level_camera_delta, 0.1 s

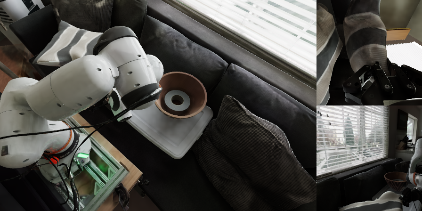R -326 778 633, -48 -10 87, 9 -99 -6, 22. Camera 1119, 0 89 45, 100 0 0

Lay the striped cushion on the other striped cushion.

R497536501500499500478
